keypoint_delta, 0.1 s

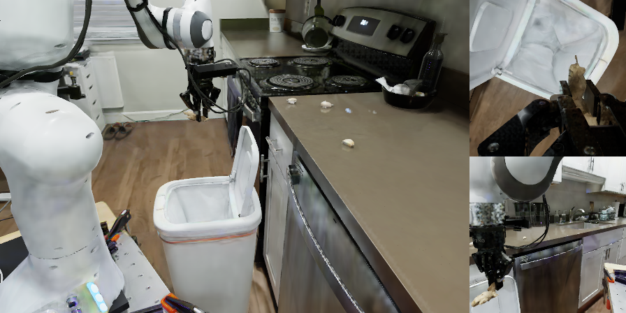R -107 360 940, -1 100 -1, -82 -1 -58, 21. Camera 356, 0 47 88, 100 1 0

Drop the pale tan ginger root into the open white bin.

R491510504485500493519501517
